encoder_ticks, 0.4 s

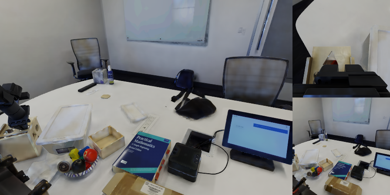R joints 39 129 79 -9 -6 -9, 363 311 112, 33 41 -85, 77 -64 -1, 0. Camera 118 -494 587, 78 42 -46, 47 -88 -2
2493,3514,2945,1948,1976,1945,0

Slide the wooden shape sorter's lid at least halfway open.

2494,3539,2945,2044,1955,1966,0
